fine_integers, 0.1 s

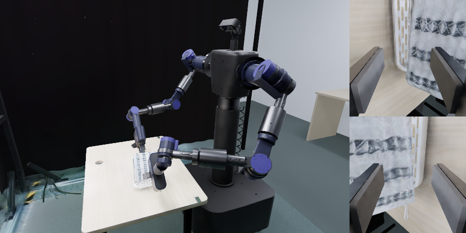R 550 80 118, 0 71 -71, 1 -71 -71, 40. L 548 272 111, 0 -70 -71, 0 -71 70, 40. Camera 746 1147 763, -32 -88 -34, -94 34 0
55004,8016,11823,-23574,-155,-33,3967,54778,27224,11054,23616,2,-69,3995

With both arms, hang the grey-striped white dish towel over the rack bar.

55015,6865,12606,-23572,-156,-33,4020,54876,28381,11870,23621,1,-68,3998
